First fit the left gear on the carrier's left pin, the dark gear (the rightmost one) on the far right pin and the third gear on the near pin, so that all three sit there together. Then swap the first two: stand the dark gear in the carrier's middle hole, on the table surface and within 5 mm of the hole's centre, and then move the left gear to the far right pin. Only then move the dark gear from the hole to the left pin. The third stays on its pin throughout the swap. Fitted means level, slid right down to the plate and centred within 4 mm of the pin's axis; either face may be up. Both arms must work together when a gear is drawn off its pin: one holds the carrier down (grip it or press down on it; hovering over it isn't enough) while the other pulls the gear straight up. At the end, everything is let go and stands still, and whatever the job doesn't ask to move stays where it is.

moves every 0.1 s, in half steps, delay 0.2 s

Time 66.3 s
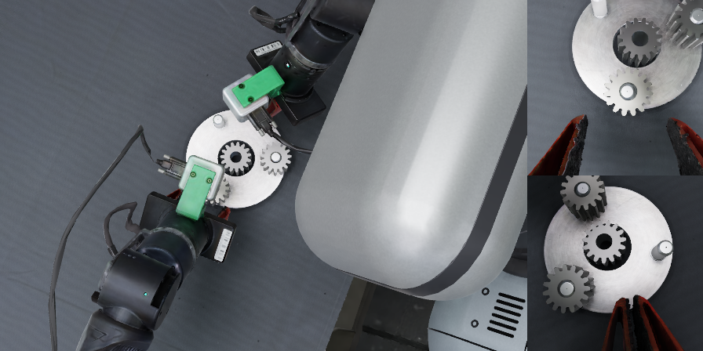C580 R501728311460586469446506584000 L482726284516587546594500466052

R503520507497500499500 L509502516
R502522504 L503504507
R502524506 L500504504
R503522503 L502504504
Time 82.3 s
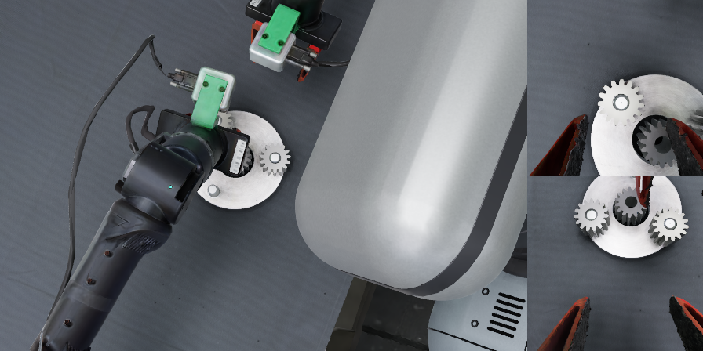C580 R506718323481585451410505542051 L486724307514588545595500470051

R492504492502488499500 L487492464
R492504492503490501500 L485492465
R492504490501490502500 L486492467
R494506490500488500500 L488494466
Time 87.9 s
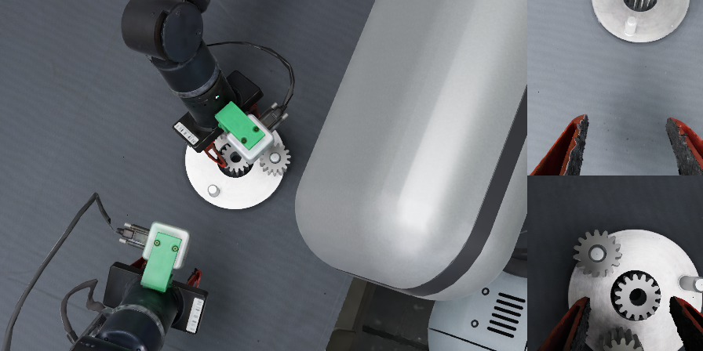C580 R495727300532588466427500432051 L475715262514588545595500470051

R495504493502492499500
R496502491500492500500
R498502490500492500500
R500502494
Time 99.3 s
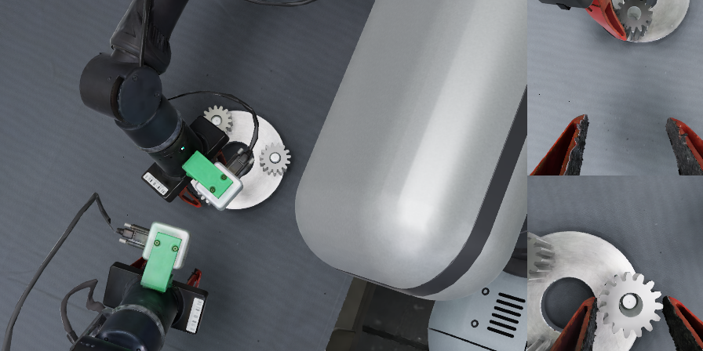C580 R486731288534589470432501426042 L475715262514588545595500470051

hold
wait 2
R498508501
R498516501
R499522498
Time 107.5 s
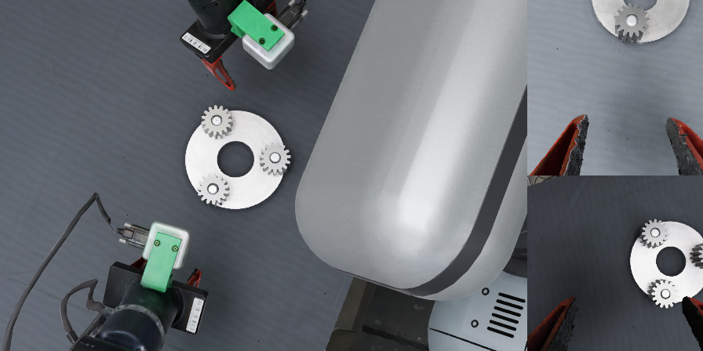C580 R500704322534589469432500427069 L475715262514588545595500470051

done
